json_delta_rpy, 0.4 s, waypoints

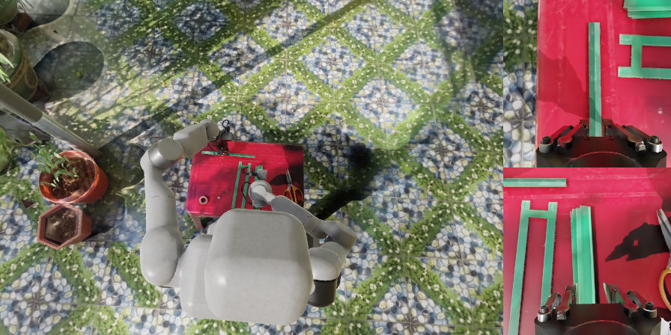R 365 -48 72, 26 -1 -96, 0 -100 1, 37. L 567 140 13, 0 -24 -97, -100 1 0, 15. Camera 50 -19 1378, 31 2 -95, 8 -100 1

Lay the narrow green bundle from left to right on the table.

{"right": {"position": {"x": 0.2, "y": -0.1, "z": 0.1}, "rotation": {"roll": 0.1, "pitch": 0.0, "yaw": 0.0}}, "left": {"position": {"x": 1.3, "y": 0.8, "z": 0.5}, "rotation": {"roll": -0.1, "pitch": -0.1, "yaw": 0.0}, "grip": 0.16}}
